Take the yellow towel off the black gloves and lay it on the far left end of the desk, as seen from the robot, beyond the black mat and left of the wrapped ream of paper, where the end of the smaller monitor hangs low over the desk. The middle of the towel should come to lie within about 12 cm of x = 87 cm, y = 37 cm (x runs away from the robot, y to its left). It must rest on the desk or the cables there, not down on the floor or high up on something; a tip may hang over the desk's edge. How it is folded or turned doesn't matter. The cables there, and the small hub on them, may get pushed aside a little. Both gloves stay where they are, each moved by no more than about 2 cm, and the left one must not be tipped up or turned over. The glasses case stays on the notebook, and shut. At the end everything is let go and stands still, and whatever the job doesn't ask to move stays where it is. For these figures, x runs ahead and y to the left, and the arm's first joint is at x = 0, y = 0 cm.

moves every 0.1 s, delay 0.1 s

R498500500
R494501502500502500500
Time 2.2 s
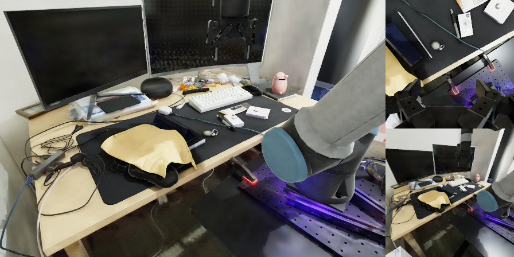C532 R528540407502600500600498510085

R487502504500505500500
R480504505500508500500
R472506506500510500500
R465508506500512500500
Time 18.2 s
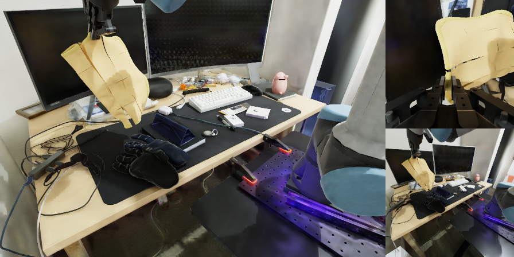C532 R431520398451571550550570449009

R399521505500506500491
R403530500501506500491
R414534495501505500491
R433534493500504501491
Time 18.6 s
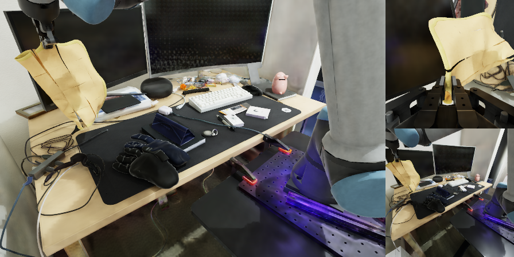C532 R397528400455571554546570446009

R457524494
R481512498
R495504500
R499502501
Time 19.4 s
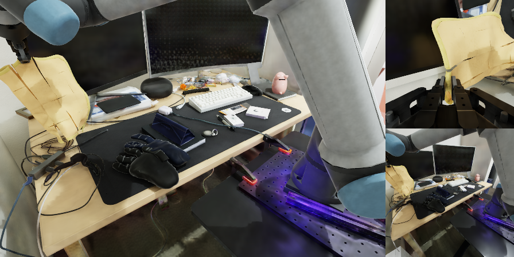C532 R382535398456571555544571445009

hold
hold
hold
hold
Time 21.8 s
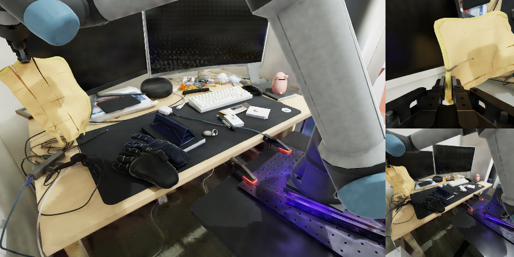C532 R382535398456571555544571445009

hold
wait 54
R497506500
R494511500
R492515500
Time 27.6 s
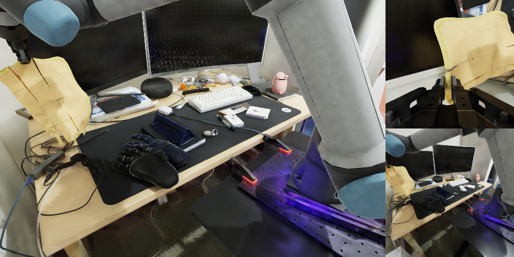C532 R382536399456571555544571445009

R492514500
R492514499
R492514499
R494510499
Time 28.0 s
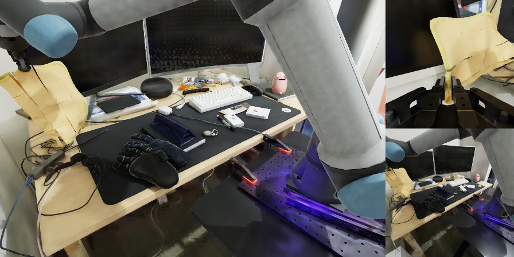C532 R379542399456571555544571445009

R495510499
R495511498
R494515498
R494516498
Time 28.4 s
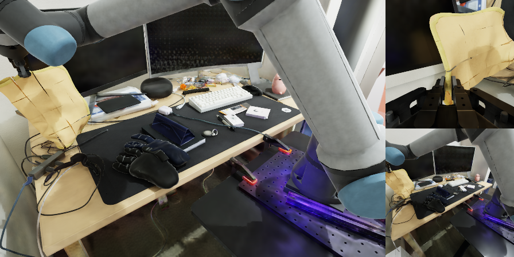C532 R377546400456571555544571445009

R494516498
R494515498
R494515498
R496510498
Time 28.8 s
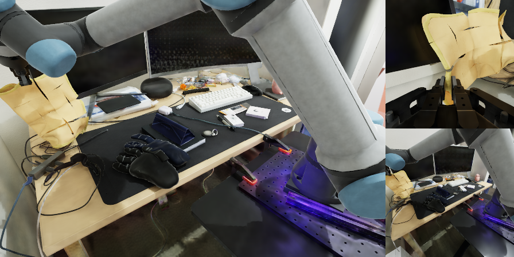C532 R375552400456571555544571445009

R497511498
R498512497
R498517497
R498517497
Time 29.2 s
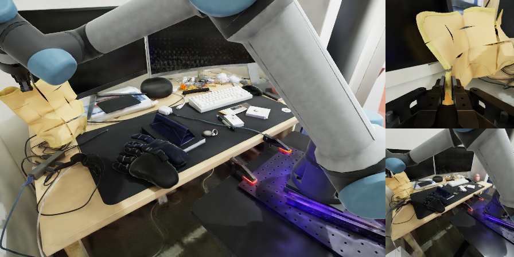C532 R374556400456571555544571445009

R498518498
R498518498
R499519498
R499514497
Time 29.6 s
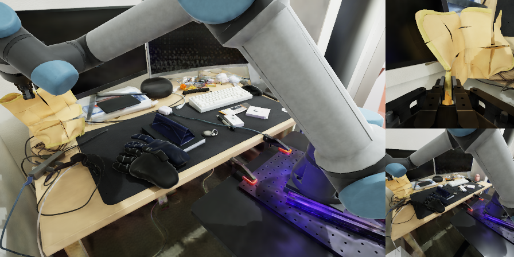C532 R373562400456571555544571445009

R500515497
R499516497
R499519498
R499518498
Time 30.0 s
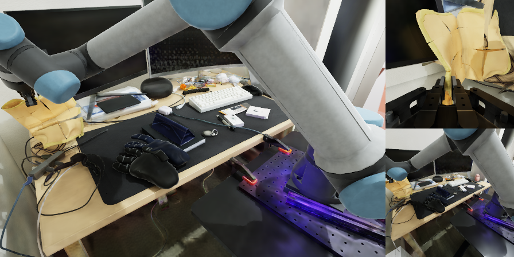C532 R373567400456571555544571445009

R499518498
R499519498
R499519498
R500514498
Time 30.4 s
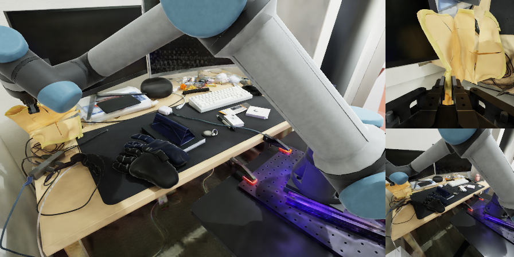C532 R372573400456571555544571445009

R500514497
R500516497
R500519497
R500517498
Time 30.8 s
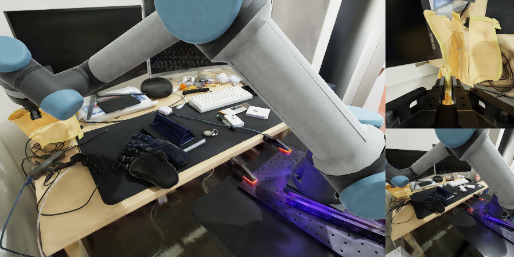C532 R372577400456571555544571445009

R500512497
R500512498
R500512498
R499514498
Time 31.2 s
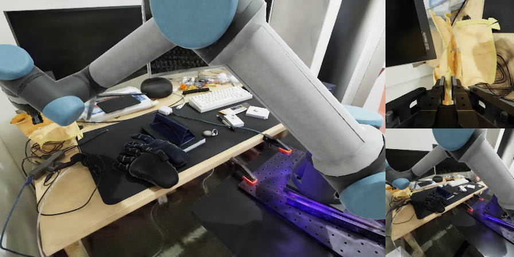C532 R372581400455570555544571445009

R499513498
R499512498
R499510498
R499507498
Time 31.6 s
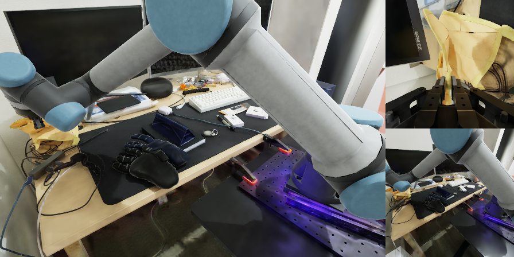C532 R371585400456571555544571445009

R499506498
R498506499
R498506499
R498505499
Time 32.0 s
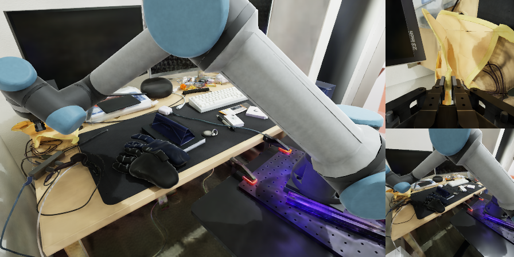C532 R371587400456571555544571445009

R498504499
R498504499
R498503499
R498503499
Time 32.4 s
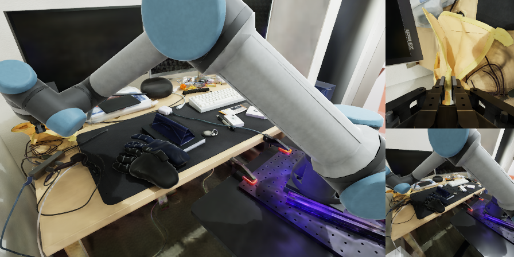C532 R371588400456571555544571445009

R498503499
R498503499
R499503499
R499502499
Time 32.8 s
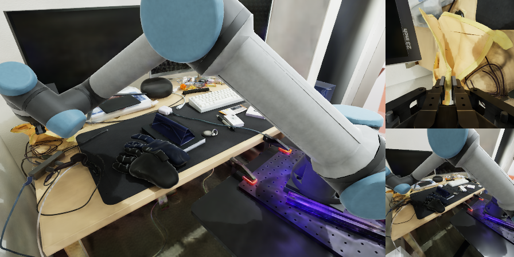C532 R370589401456571555544571445009

R499503499
R499504499
R498504499
R498503500
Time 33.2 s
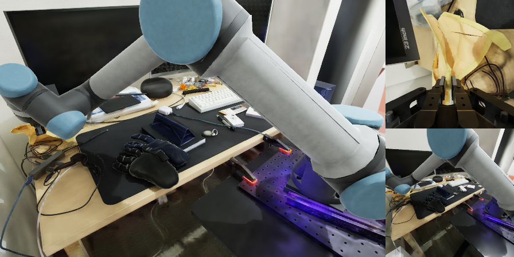C532 R370590401456571555544571445009

R498503500
R499502499
hold
hold
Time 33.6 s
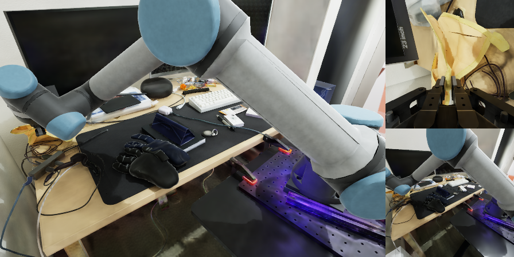C532 R369591401456571555544571445009

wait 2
R497502502
R495503505
R493503507
R494503507
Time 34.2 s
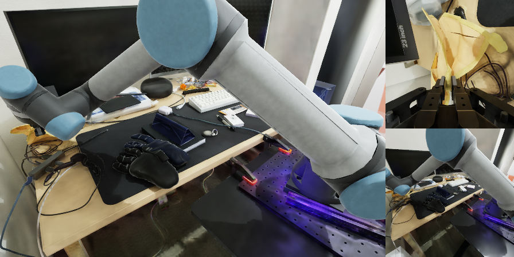C532 R368591402456571555544571445009

R494503506
R495503506
R497503505
R498504505
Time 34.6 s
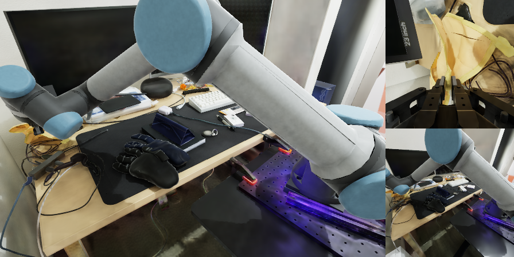C532 R366592404455570555544571445009

R498504505
R497505505
R498505505
R499506505
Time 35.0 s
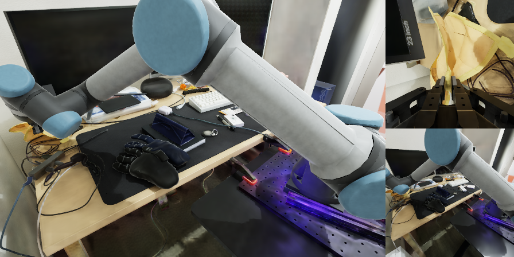C532 R365591405455570555544571445009

R499506505
R499507505
R499507505
R500508504
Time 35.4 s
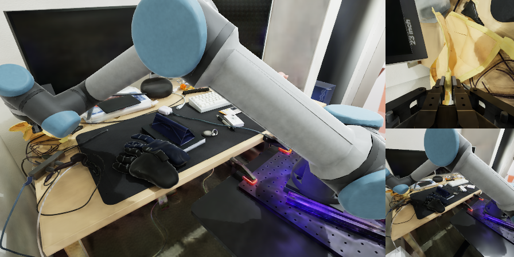C532 R364591406455570555543571445009

R500509504
R500509504
R500509504
R500509504
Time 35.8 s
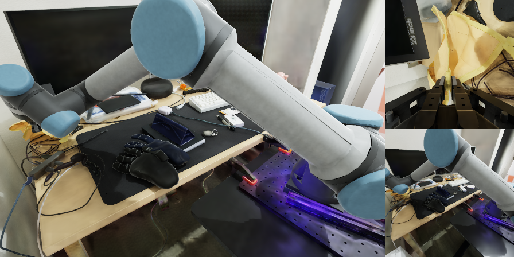C532 R363591406455570555543572445009

R500509504
R500508504
R500507504
R500507503
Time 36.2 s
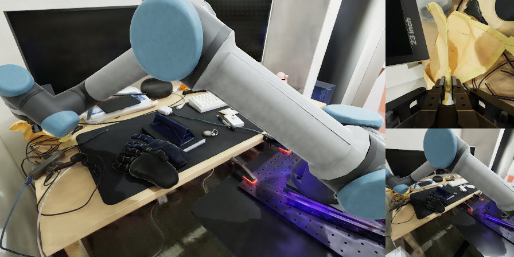C532 R362592407455570555543571445009

R500507503
R501507502
R502506502
R502506501
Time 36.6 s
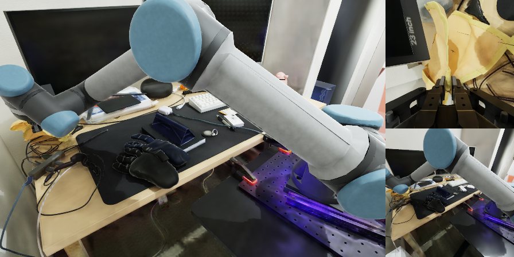C532 R362592408455570555543571445009

R502506501
R502506501
R502505501
R502505501
R502505501
R502505501
R502505501
R502505501
R502505501
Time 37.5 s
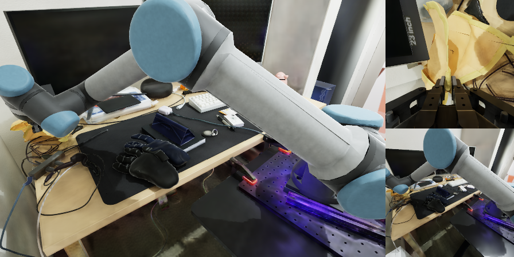C532 R362592408455570555544571445009

R502505501
R502505501
R502505501
R502505501
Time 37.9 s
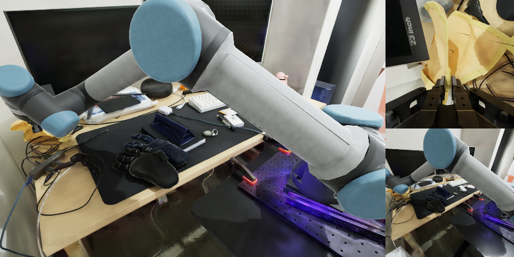C532 R362592408455570555544571445009

R502505501
R502505501
R502505501
R502505501
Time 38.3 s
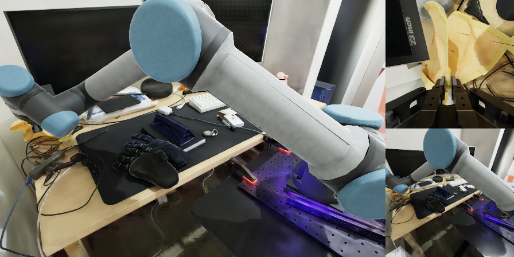C532 R362592408455570555544571445009

R502505501
R502505501
R502505501
R502505501
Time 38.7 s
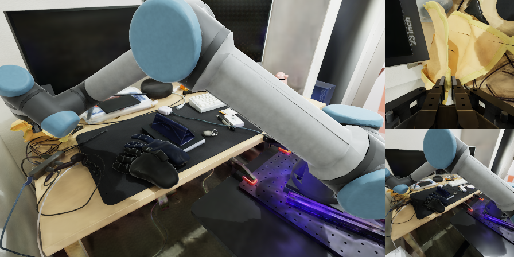C532 R362592408455570555544571445009

R502505501
R502505501
R502505501
R502505501
R502505501
R502505501
R502505501500501499523
R502505501500501499523
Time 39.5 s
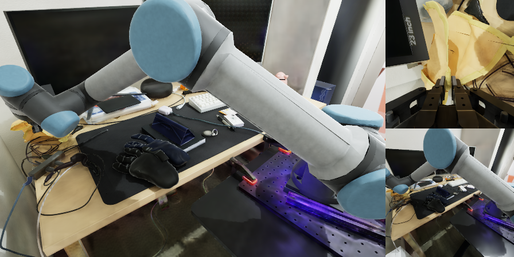C532 R362592408455570555544571445009

R502505501500501499523
R501504501500500499513
R501504501
R501502501
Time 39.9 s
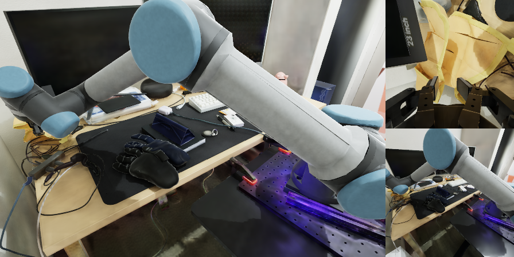C532 R362593408456570556544571445032

hold
hold
hold
hold
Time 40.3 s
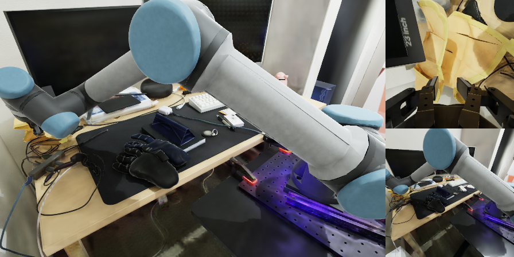C532 R362594408456571556544571445032

hold
hold
R504493496500500500506
R507487491500500500506
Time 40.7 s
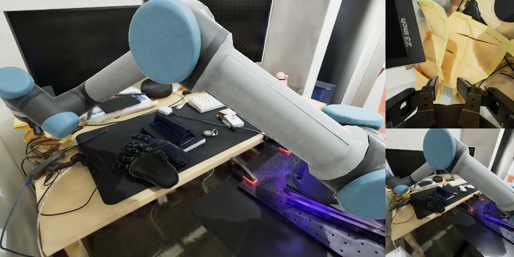C532 R362594408456571556544571445032

R514474482500500500512
R518465476500500500507
R524455470500500500517
R525452467500500501511
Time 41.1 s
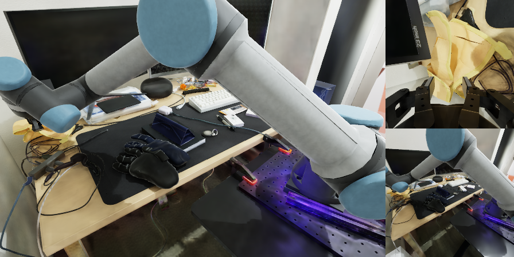C532 R368586402457571556544570444044

R525450465500499501525
R524451466500499501516
R515467478500499501515
R507484489
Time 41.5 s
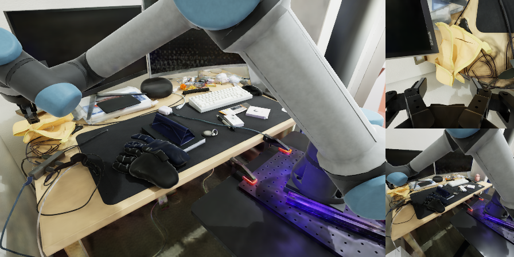C532 R377570391457571556544570445068

R500496496
R499496496
R499495497
R499495497
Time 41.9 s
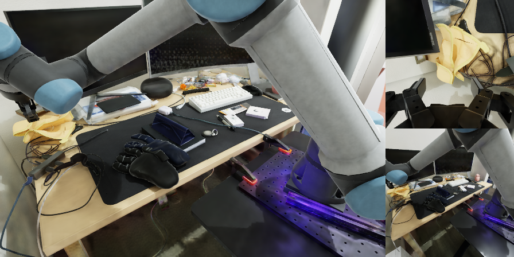C532 R378569390456571556544571445070

R499497498
R499498498
R499498499
hold
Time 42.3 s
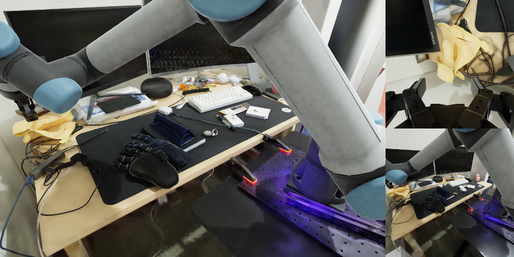C532 R378568390456571555544571445070

hold
hold
hold
hold
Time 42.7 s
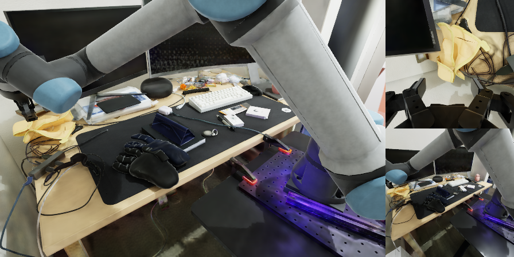C532 R377568390456571555544571445070

hold
hold
hold
hold
